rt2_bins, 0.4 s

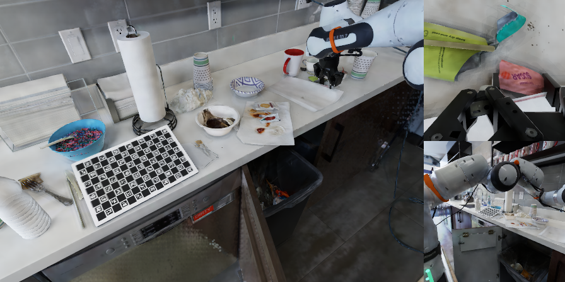R 714 -384 12, -3 -24 -97, -99 11 0, 53. Camera 167 508 525, 66 -37 -65, -52 -85 -5

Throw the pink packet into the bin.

0 116 128 156 128 128 128 217
